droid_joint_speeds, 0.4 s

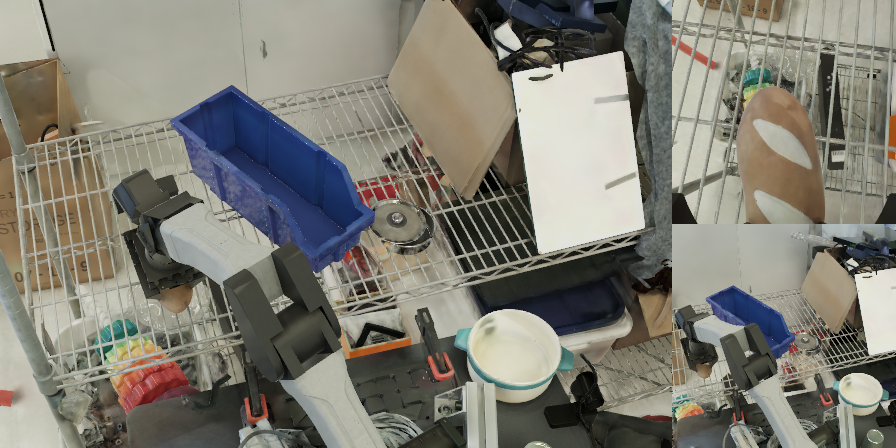R joints 27 141 122 -41 7 12, 505 239 47, 49 11 -87, 22 -98 0, 43. Camera -358 177 1116, 65 -15 -74, -22 -98 0

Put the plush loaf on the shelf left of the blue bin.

[0.00, 0.00, 0.00, 0.00, 0.00, 0.00, 1.00]
